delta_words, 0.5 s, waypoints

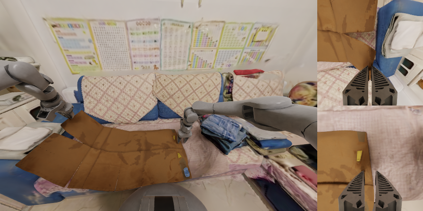R 197 666 520, -2 99 15, 100 1 5, 42. L -626 390 512, -34 83 43, -94 -34 -10, 8. Base. Camera 704, 0 50 87, 100 0 0

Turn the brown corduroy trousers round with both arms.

R down 8 near 2 tipaway 0 open 1 L right 1 down 1 near 1 tipaway 0 close 8 B500500500
